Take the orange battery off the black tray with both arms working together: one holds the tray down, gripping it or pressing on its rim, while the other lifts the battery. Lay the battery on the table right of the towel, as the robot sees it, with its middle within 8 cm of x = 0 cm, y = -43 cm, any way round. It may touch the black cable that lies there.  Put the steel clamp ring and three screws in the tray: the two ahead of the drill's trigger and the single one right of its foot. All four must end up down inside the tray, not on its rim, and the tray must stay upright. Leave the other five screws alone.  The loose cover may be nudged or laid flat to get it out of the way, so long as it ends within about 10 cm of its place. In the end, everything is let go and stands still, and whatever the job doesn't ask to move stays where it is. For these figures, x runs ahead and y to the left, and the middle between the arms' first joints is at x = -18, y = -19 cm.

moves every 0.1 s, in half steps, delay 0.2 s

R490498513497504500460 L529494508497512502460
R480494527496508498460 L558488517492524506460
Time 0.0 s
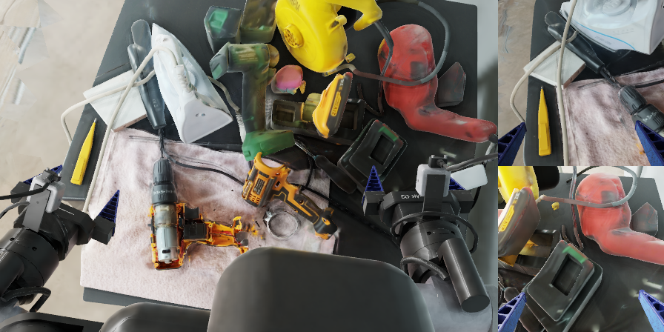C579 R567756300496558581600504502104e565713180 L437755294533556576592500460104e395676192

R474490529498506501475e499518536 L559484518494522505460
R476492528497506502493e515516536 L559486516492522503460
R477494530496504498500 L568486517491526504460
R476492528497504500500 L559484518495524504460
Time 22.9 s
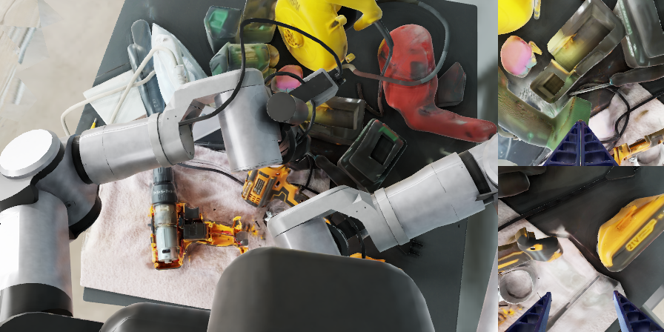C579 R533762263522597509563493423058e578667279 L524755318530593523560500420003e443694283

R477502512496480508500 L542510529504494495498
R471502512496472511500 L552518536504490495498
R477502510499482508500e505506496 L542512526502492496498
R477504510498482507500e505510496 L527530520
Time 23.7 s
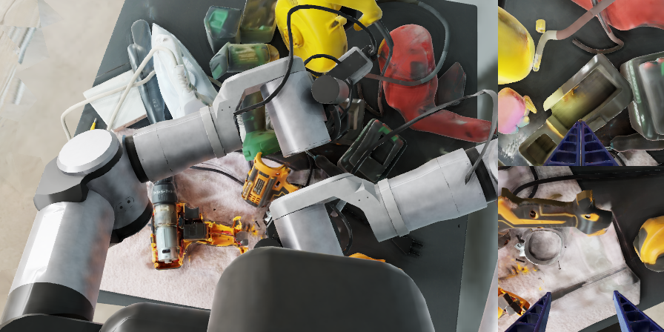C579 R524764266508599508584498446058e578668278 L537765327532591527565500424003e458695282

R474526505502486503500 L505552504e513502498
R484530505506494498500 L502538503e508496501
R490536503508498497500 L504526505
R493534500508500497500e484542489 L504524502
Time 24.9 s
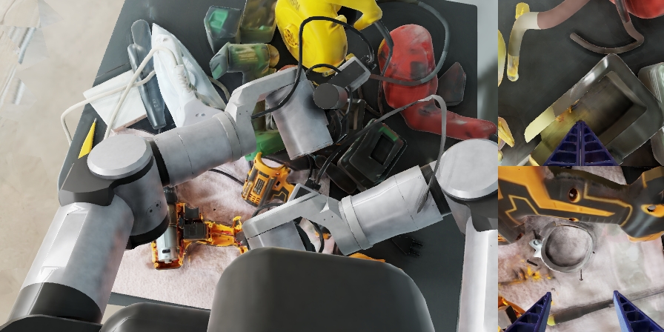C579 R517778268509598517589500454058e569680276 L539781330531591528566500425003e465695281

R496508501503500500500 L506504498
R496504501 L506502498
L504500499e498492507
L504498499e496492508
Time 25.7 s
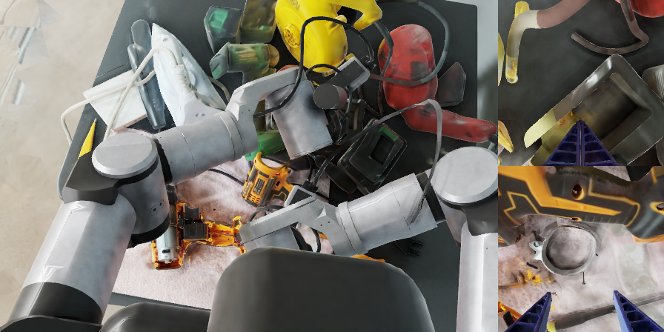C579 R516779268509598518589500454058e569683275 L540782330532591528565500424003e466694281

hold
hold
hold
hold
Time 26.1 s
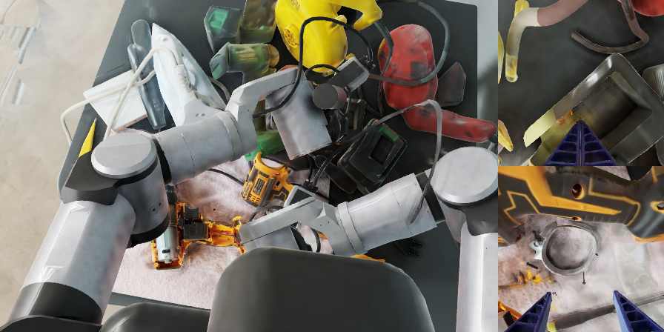C579 R516779268509598518589500454058e569683275 L539782330532591527565500424003e466694281

R501506502500500500460
R501510502500500500460
R502510499500500500473
R502510499500498500492
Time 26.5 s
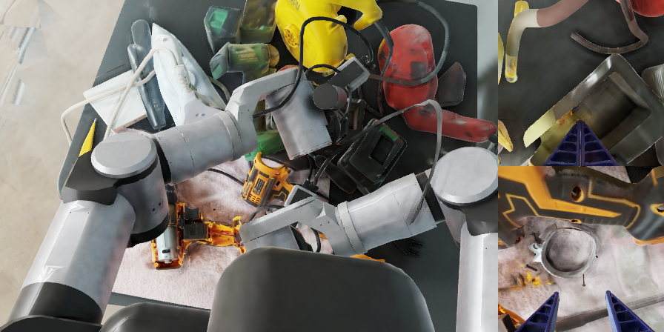C579 R517780269510598519589500454025e569684274 L540782330532591527565500424003e466694281

R500512500e510520487
R500510500e512522486
R500510500
R502512503
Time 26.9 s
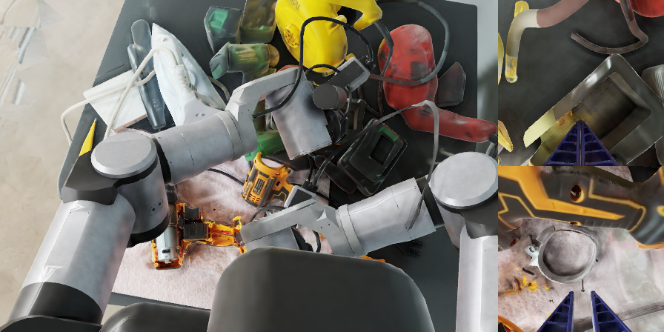C579 R517782268509598519589500455017e569686273 L540782330532591527565500424003e466694281

R502510503
R503510500
R500512500
R499512498e508518487
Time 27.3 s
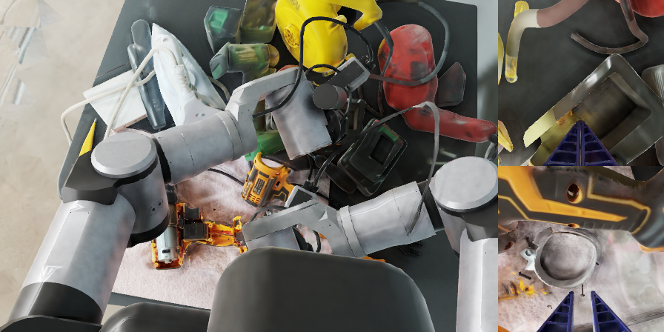C579 R517784269510598519589500454017e570688272 L540782330532591527565500424003e466694281

R499508498e508520487
R499506498
R500504503
R498506501
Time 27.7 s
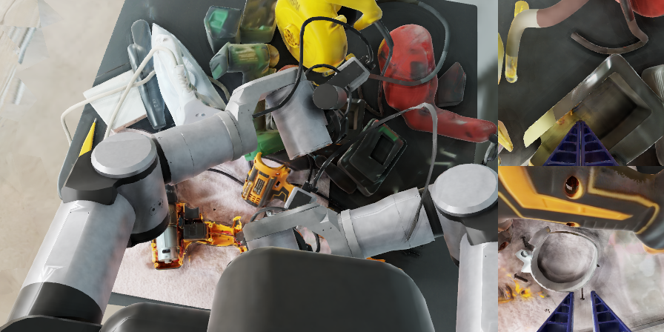C579 R517786269510598519589500454017e571690270 L540782330532591527565500424003e466694281

R497506500
R499506498
R500500500
hold
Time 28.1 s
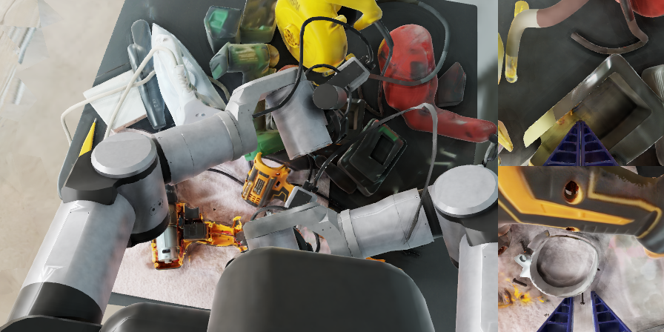C579 R517787269510598519589500454017e571690270 L540782330532591527565500424003e466694281

hold
R500496500
R500494500
hold
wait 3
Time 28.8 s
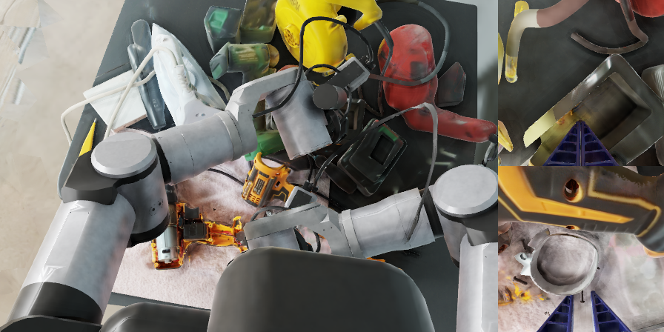C579 R517786269509598519589500454017e571690270 L540782330532591527565500424003e466694281

hold
R500502500
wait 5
R500504500
R500504500
hold
hold
hold
hold
R500502500502500499482 L500500500500500500514
R500504500502500499482 L500500500500500500512
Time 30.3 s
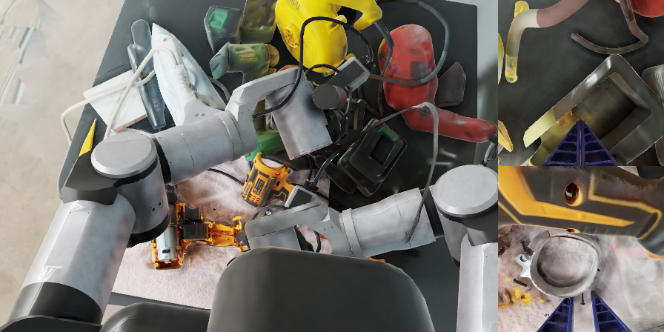C579 R518787269510598519589500454012e571690270 L540782330532591527565500424004e466694281

R496504501500502500494 L500500500500500500508
hold
hold
hold
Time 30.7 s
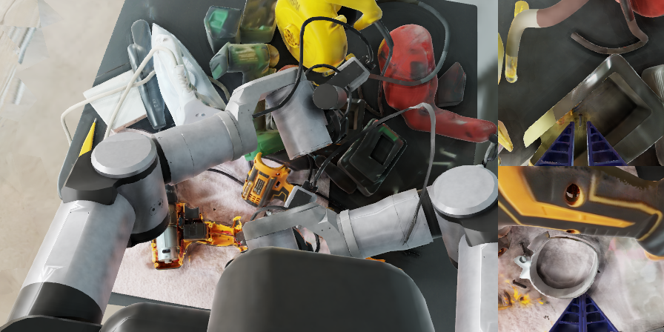C579 R517787270511597520589499454002e570691270 L540782330532591527565500424014e465694281

hold
R499494498 L495472496
R499486498 L487442492
R500484500 L490442493
R501476504 L493442490
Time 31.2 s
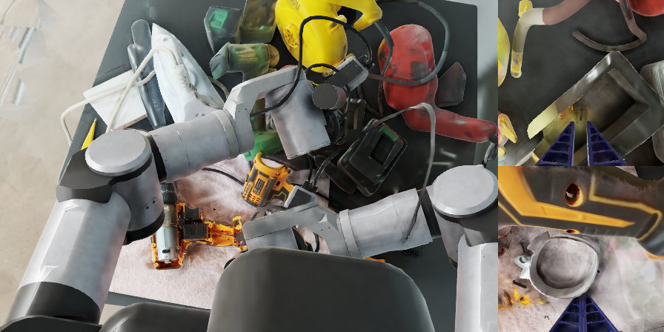C579 R517786269511598519589499454002e570690270 L537775329531591527566500424014e461693283

R502468503 L487436490
R501464504e514492502 L487428490
R501478504e512498499 L495456494
R500466503 L472458483
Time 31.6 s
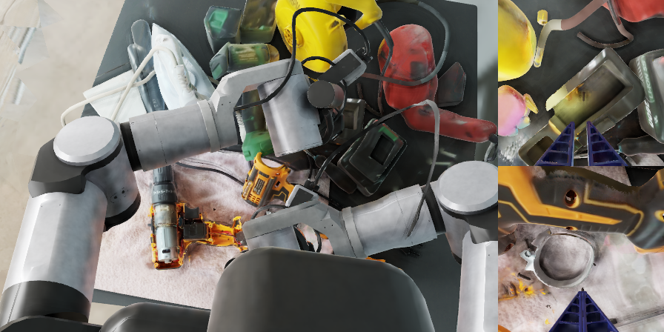C579 R518781270511598519589499454002e571688271 L534764327531591527566500424014e453690286

R502444503 L440444467498496501500
R499438508 L432458463497496502500
R500448507 L442480463497498502500
R502452506 L438492464497496502500
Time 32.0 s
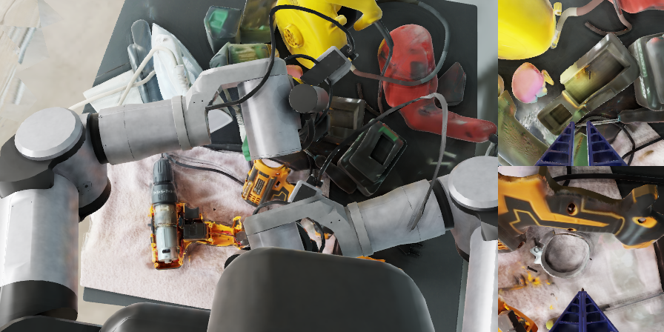C579 R518771270511598519589499454002e573685273 L523754321530591527567500426014e442687287

R502472506 L464494479
R502474513 L464496479497498502500
R509466518 L448492471497496502500
R509460526 L435492466497496502500
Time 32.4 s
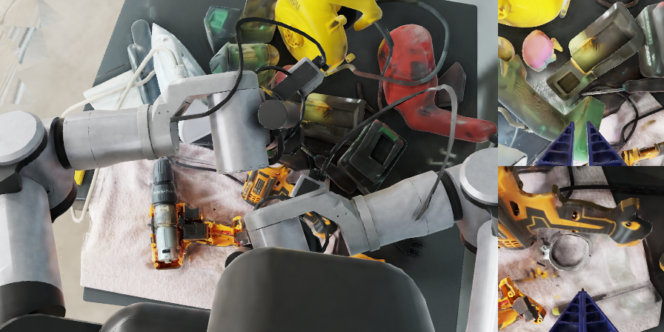C579 R519766271511598518589499454002e575681274 L515753317528592526568500427014e433686286

R505476516 L463496478
R508486524503498500498 L464496479497498502500
R515488534504498499498e512470509 L448494471497496502500
R516484541e512466509 L436494465497494502500
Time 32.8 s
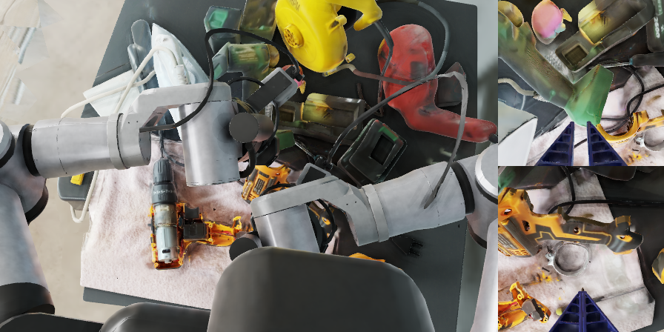C579 R521760276510597520589500455002e577677276 L503751311525593525570500429014e424684283

R511490524 L465496476
R515496536504500499498 L469498476497490502500
R521498554506500498498 L459498466496482505500
R528498567508502497498 L464500469496474505500e491516484
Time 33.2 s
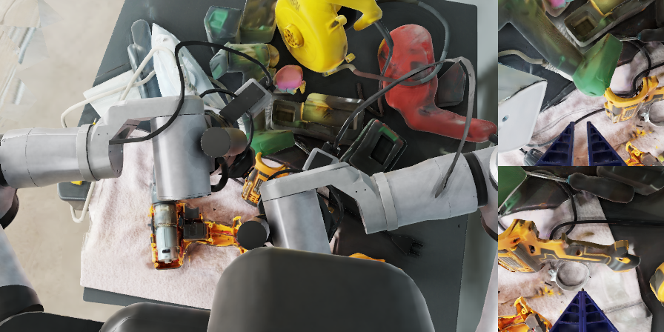C579 R524759283511597522590500456002e580673276 L494751305522594525575500434014e418684280

R524498565508500497498 L480498477496468505500e508520494
R525496566508500497498 L489500478495466504500
R526496565508500497498 L491500482497466502500
R526498565506502498498e514500495 L490502480496466505500
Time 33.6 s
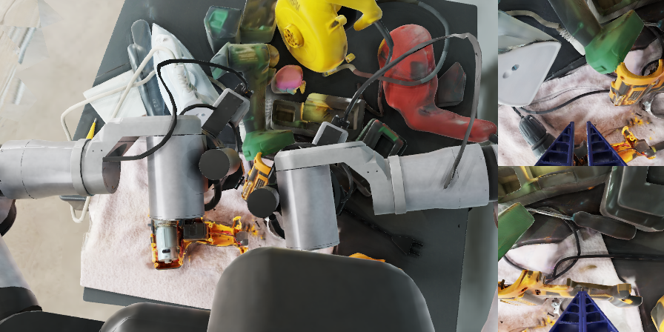C579 R528760294513596526590499456002e582671276 L489750301513596526588501452014e418686279

R526498565506502498498e512504493 L493502478496466505500e521496514
R525498564506502498498 L496504478497466502500e522488519
R525498564506500498498 L494504479496468505500
R526498565508500497498 L495506476496466505500
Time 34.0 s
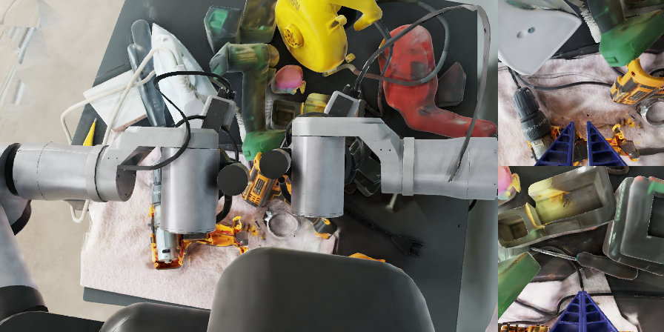C579 R534760307515594530590499457002e584670276 L487751297503597526597503477014e422688280

R528496567509502498498 L496508478496466505500
R526508561506500498498 L496512481496466505500e522490516
R527518560506500498498 L497514480495466504500e522482519
R521538544e491530494 L494528479498468504500
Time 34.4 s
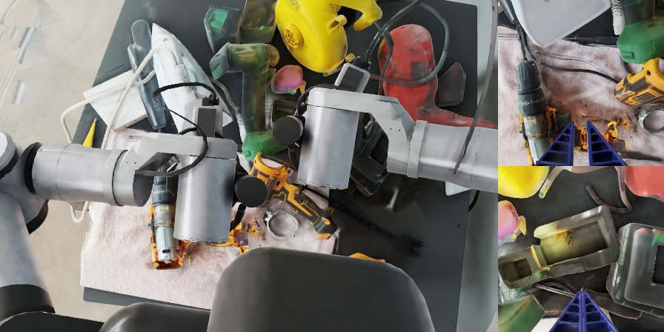C579 R539761320516593534590500457002e584671275 L486753292494597522600506504014e427689282

R517552530e488540491 L494546469498468504500
R508552514 L498562471497474502500e514518495
R506542511 L501570482498480501500e512508499
R505538506 L501566492500484503500
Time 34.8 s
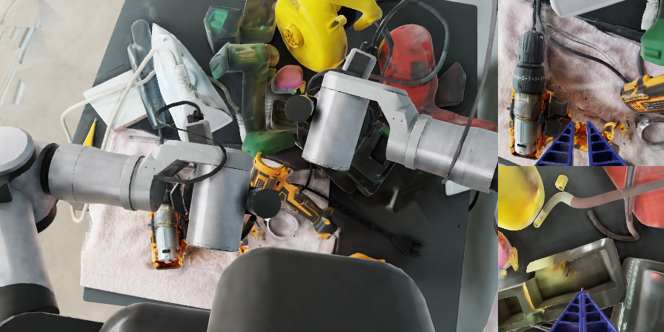C579 R543771327517592536590500457002e582676274 L486763286487597518596508528014e430691282

R504524505 L501542492498490501500
R502520503 L500536493
R501520504 L500536497e508494507
R501520502 L499536496e509490508
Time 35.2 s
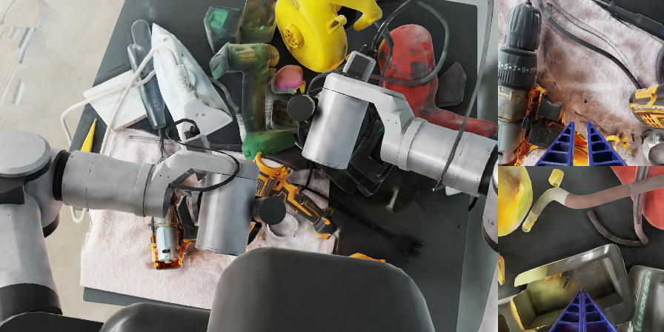C579 R544777328517592536590500457002e580679274 L486772285486598517594508534014e432693281

R500514503 L498526504
R500512503 L498522501
R501510502 L500518497
R501508502 L500516497
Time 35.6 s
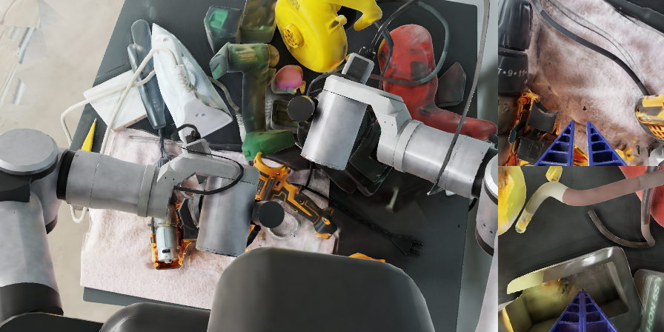C579 R544779329517592536590500457002e579681273 L486777286485597517594508534014e433692282

R498506501 L500514497e506496505
R498504501 L500512497e508494507
R498504501 L501510502
R500506503 L501510502
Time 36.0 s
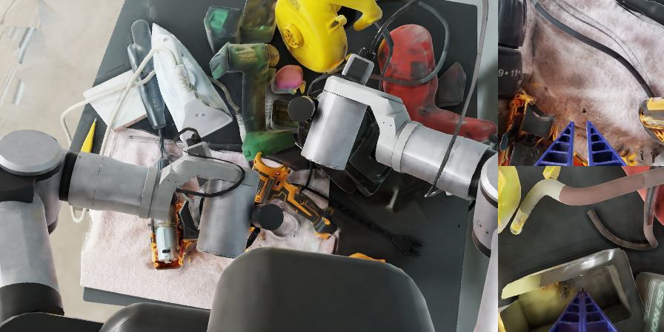C579 R544781329517592536590500457002e579682273 L486780285485597517594508534014e433693282

R498504501 L502508499
L502506499
L502504496
L502502499
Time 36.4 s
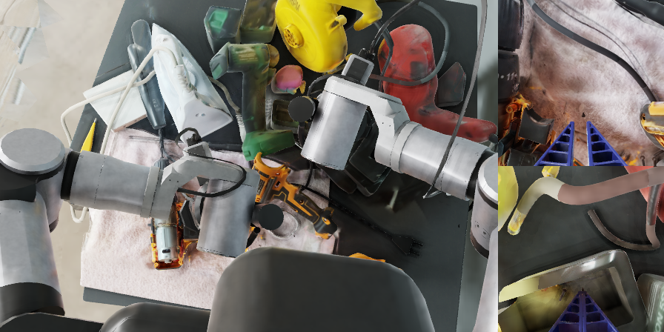C579 R544782329517592536590500457002e578682273 L486781285485597517594508534014e434693282

hold
L500506500
L501510502
L500510500
L500510500
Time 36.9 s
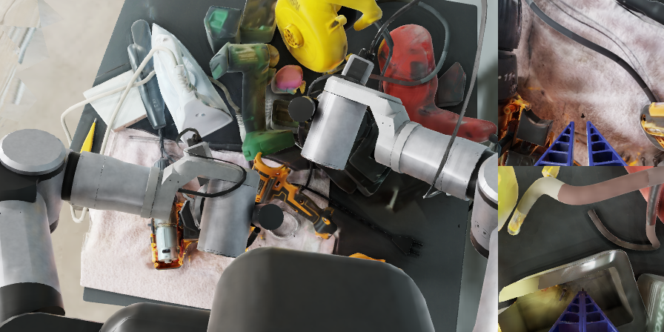C579 R544782329517592536590500457002e578682273 L486782286485597517594508534014e434693282

L498510501
L498510501
L500510500
L502510499
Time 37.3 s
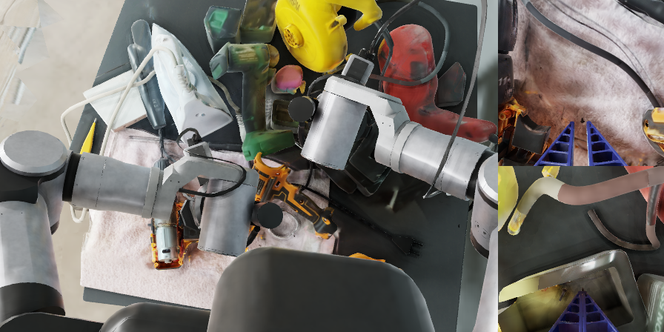C579 R544782329517592536590500457002e578682273 L486784286485597517594508534014e434694281

L502510499
L500510500
L499508498
L499508498
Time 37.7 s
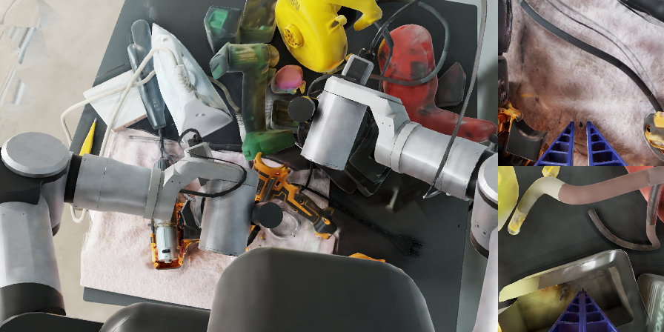C579 R544782329517592536590500457002e578682273 L486785286485597517594508534014e434694281

L498508497
L498508497
L498508497
L500500500
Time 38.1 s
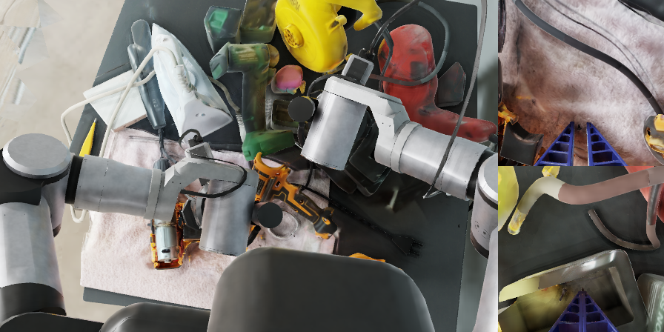C579 R544782329517592536590500457002e578682273 L486786286486597517594508534014e435695281

hold
hold
hold
R500500500500500500514 L500500500500500500487
R500500500500500500511 L500502500500500500487
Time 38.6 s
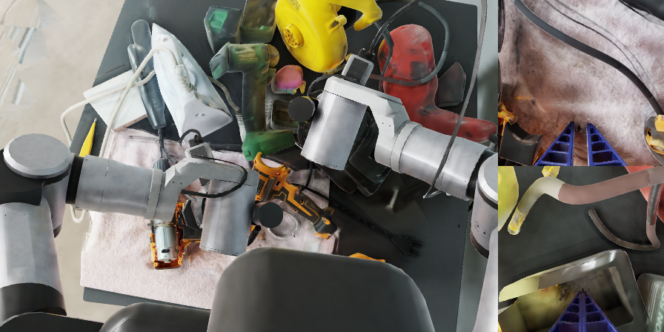C579 R544782329517592536590500457002e578682273 L486786286485597517594508534014e435695281

R500500500500500500507
hold
hold
hold
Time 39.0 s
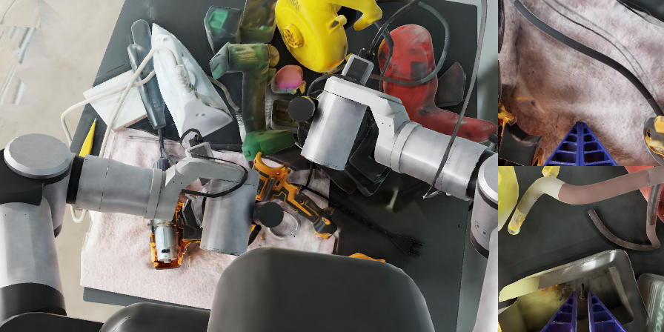C579 R544782329517592536590500457012e579682273 L486786286485597517594508534003e435694281

R498478497 L502472499
R497456492500502500500 L503442500
R495436494500504500500 L506408508502504499499
R493430490 L504390515503506498499
R490428487498502501500 L504386522502516496499
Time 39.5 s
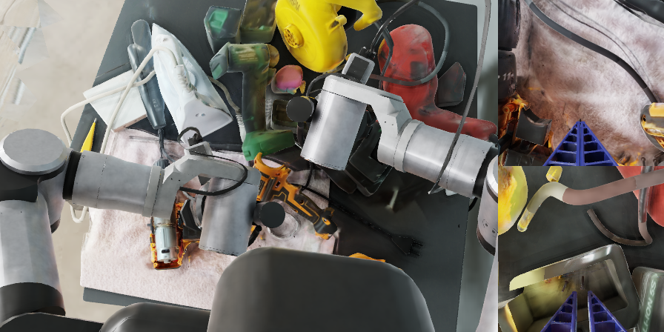C579 R543774327518592535590500456012e581678274 L486776286484597516594510533003e433690283

R492430483 L503386528502526499499
R484442469497502502500e517486500 L504418532505532496499
R480452453e515494496 L507452532505534494499e482438519
R476476438494502505500 L502474526505534496499e480446513
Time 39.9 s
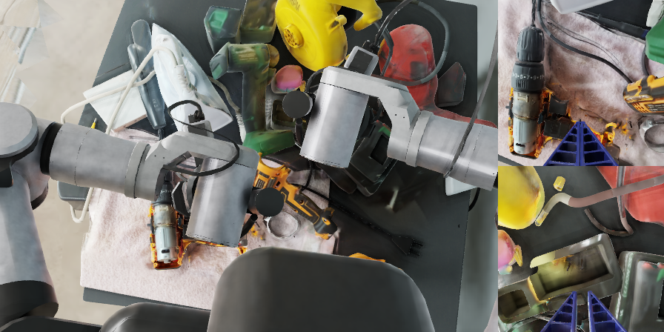C579 R540759322517593533589500454012e584673275 L486755291490598520599507513003e429678289

R478490434492500503500 L502480526506536495499
R490498460 L501490512505522496499
R487500460494498502500 L501492514505520496499
R484500442492500503500 L504492519505532496499
